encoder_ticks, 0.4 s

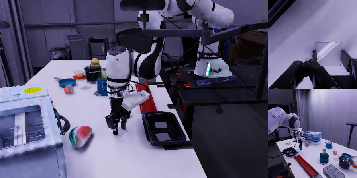R joints 30 61 18 -77 -25 135 96, 525 495 11, 0 -1 -100, 63 78 -1, 49. Camera 500 1313 534, -4 -92 -38, -100 5 0
2386,2747,2251,1174,1769,3579,3137,49

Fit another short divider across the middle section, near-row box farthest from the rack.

2346,2650,2277,1072,1763,3582,3116,35
